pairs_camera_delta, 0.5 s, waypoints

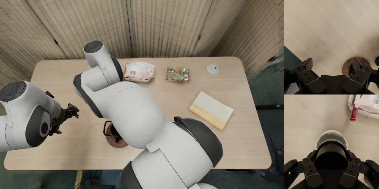R -160 -33 867, 4 42 91, 99 -12 1, 61. L -324 129 709, 2 43 90, 67 -68 30, 85. Camera 901, -3 -42 -91

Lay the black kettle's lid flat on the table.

R: position x=-3 y=+11 z=+19 rotation rx=+0.1 ry=-0.6 rz=+0.3 grip=-40 | L: position x=+0 y=+0 z=+0 rotation rx=-0.2 ry=+0.2 rz=+0.5 grip=+1
